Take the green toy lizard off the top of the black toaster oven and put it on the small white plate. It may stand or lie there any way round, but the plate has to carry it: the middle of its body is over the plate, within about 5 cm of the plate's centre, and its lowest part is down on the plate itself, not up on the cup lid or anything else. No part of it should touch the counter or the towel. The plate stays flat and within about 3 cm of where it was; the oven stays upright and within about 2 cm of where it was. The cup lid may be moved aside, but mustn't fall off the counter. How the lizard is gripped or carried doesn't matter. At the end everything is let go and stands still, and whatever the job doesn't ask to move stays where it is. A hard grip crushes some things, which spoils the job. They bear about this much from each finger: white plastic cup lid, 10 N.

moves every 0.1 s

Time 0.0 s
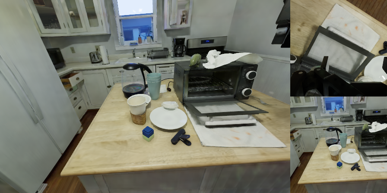C528 R599513339485598488415481452088e645421236

R494497511500505499482
R488494521500511498482
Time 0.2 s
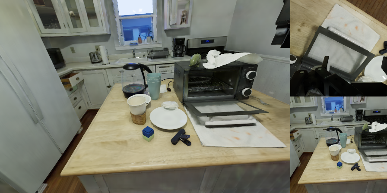C528 R598513339485598488414481453081e645421236

R481491534500517497484
R474489543501520496494
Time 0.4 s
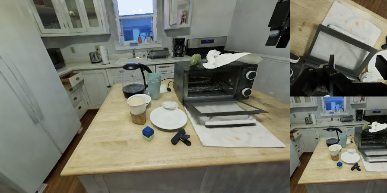C528 R597512343485598490410483460070e643421238

R475491541500518497500
R474492543500519497500
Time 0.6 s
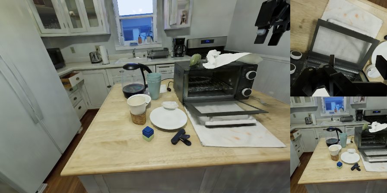C528 R594511347486599491407484466070e641420241

R473492545500521497500
R477492540500518497500
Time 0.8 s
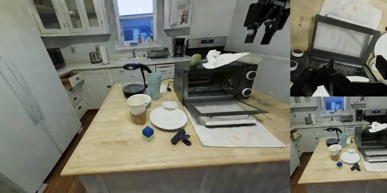C528 R591510352487599492404486475070e638420246

R475492542500519497500
R474493544500520497500
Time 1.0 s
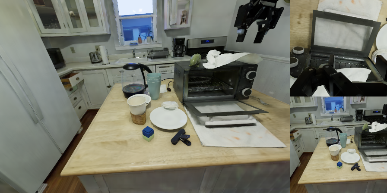C528 R588509359489599494402488486070e635421251

R476494539500518498500
R475494542499519497500
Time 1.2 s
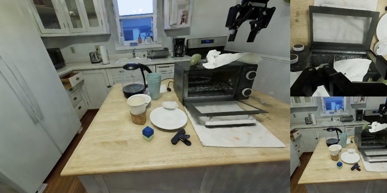C528 R585509364490599496401489494070e632422255

R473495543499520497500
R476495538499518497500
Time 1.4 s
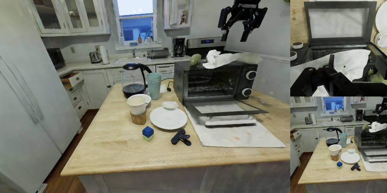C528 R582508370490600498401491504070e629423260

R475496539499519497500
R474496541498520496500
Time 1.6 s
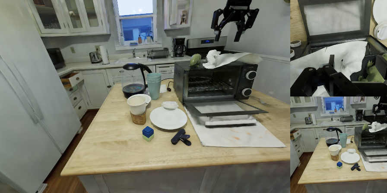C528 R579508375492600499401492512070e626425264

R477496536498518497500
R476497539498519496500
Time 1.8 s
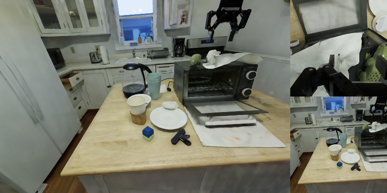C528 R576508380493600499403493521070e623427269

R475499541498520496500
R478499537499518497500
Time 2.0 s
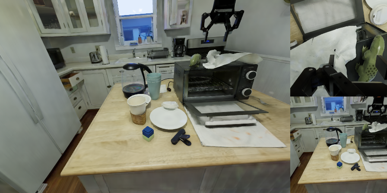C528 R574508384494600500404494528070e620429272

R478500536499517497500
R480500533499516497500
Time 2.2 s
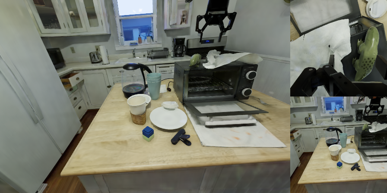C528 R570509390496600500407496538070e617432278

R482499530498515497500
R484498527499513497500
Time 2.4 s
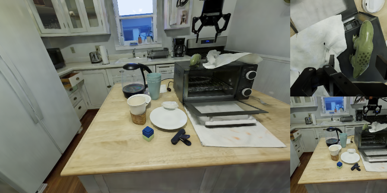C528 R568509393497600501410497544070e614435281

R487498521499510498500
R489498518499508498500
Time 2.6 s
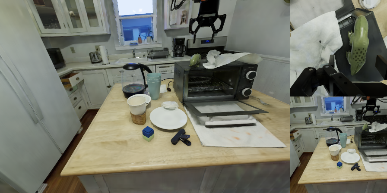C528 R566509396498600501412498548070e612438284

R491498515499507499500
R492497513499507499500
